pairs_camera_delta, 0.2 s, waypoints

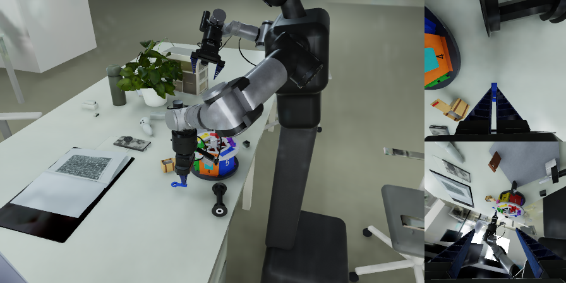R -36 -303 1457, -22 95 -20, 95 25 17, 95. L -103 153 1212, 1 84 54, -18 53 -83, 10. Camera 834, 0 -84 -54

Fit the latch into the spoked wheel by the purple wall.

R: position x=+0 y=+0 z=+0 rotation rx=+0.0 ry=+0.0 rz=-0.1 grip=+1 | L: position x=+1 y=-1 z=+0 rotation rx=+0.0 ry=+0.2 rz=+0.1 grip=-10
